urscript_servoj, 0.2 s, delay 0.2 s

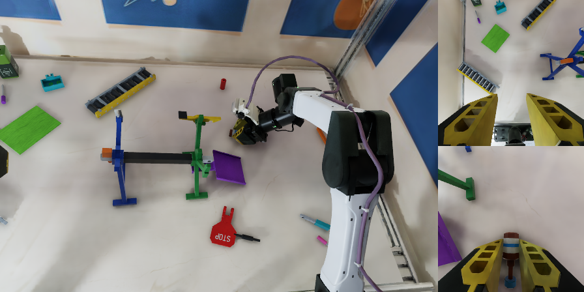R joints 2 133 97 -42 -43 -70, 472 -174 14, 12 68 -72, 98 -21 -3, 21. L joints 4 64 75 -72 2 4, 254 316 241, 47 0 -88, 0 -100 0, 41. Camera -1 -2 699, 53 -14 -84, -8 -99 12
servoj([0.0424, 2.3143, 1.7005, -0.7361, -0.7474, -1.2171]) # right
rq_move(196) # right
servoj([0.0628, 1.1233, 1.3042, -1.2566, 0.0312, 0.0651]) # left
rq_move(141) # left

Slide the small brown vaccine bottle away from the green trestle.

servoj([-0.0867, 2.1838, 1.5762, -0.8258, -0.7602, -1.3952]) # right
rq_move(226) # right
